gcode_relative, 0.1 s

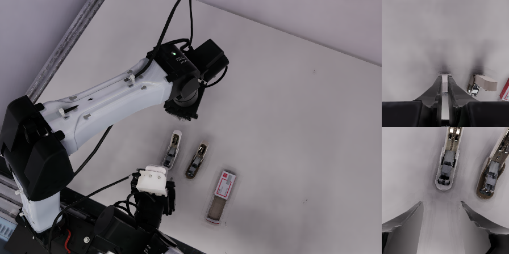R 200 112 50, 87 21 -44, 26 -96 6, 45. L 367 125 96, 22 2 -98, 6 -100 -1, 3. Camera 143 11 759, 29 12 -95, 40 -92 1

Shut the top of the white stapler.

T1 G91 G1 X0.8 Y1.0 Z-1.9 A0.0 B0.0 C-1.2 S46.1
T2 G91 G1 X0.0 Y0.0 Z0.0 A0.0 B0.0 C0.0 S2.4
